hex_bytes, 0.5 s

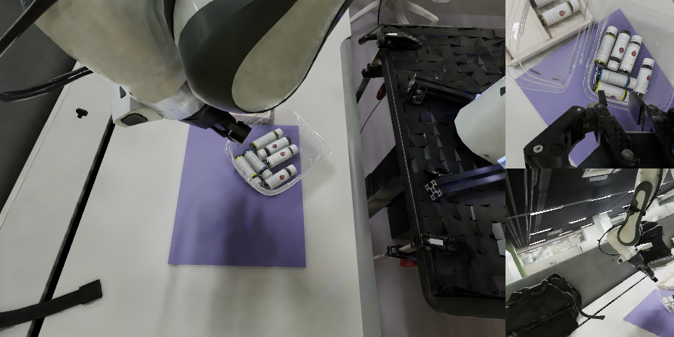R -39 422 285, 28 93 23, 79 -9 -61, 33. Camera 566, 0 89 45, 100 0 0

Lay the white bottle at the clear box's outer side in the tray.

8EFA2494071D5B996FA31
